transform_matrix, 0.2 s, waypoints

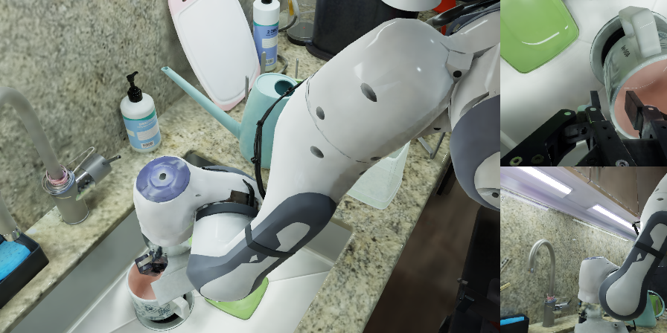R 685 71 91, 16 -12 -98, 58 81 0, 31. Camera 359 401 871, 30 -59 -74, -89 -45 0
matrix: -0.798 0.581 0.160 0.685 0.568 0.814 -0.120 0.071 -0.199 -0.005 -0.980 0.091; gripper: 0.031

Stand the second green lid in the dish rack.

matrix: -0.811 0.563 0.156 0.681 0.549 0.826 -0.128 0.071 -0.201 -0.018 -0.979 0.136; gripper: 0.030
